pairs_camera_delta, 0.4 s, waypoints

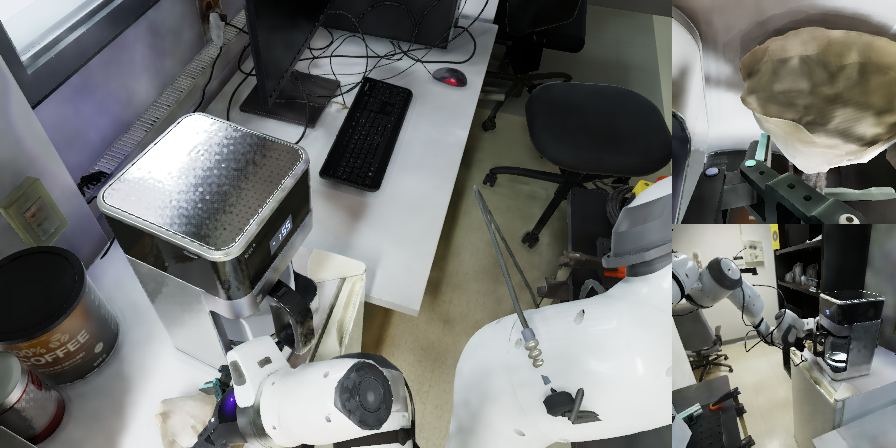R -210 291 726, -71 34 62, -18 76 -63, 88. Camera 787, 0 -64 -77

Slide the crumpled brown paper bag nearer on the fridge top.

position x=+8 y=-26 z=-43 rotation rx=+0.2 ry=+0.4 rz=+0.3
